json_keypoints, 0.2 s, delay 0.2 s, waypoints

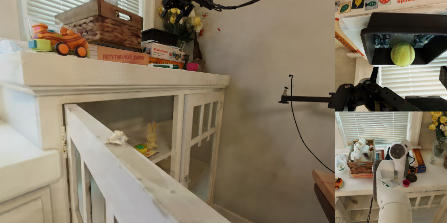R 759 -304 229, 70 -27 -66, 38 93 2, 87. Camera 383 491 -33, 40 -89 -19, -91 -42 5
{"arm": {"points": [674.6, -270.7, 308.0, 738.7, -353.3, 228.4, 779.3, -253.9, 230.4]}}

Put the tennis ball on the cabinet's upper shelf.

{"arm": {"points": [727.4, -286.1, 302.9, 794.0, -370.4, 226.9, 833.6, -270.0, 227.0]}}
